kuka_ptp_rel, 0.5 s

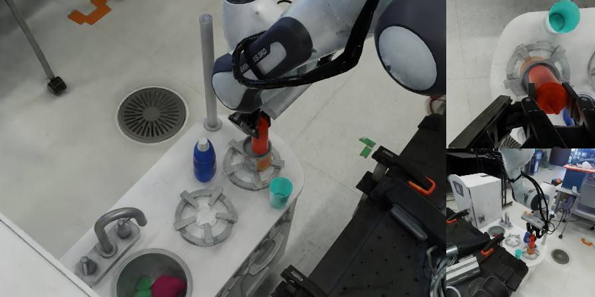R joints -9 70 -3 -81 0 144 -10, 615 -127 160, -15 -1 -99, 0 100 -1, 33. Camera 233 424 1146, 35 -40 -85, -75 -66 0

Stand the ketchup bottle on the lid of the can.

PTP_REL {A1 -0.17, A2 1.34, A3 0.09, A4 1.48, A5 0.19, A6 -0.28, A7 -0.04}
GRIP(55.4)
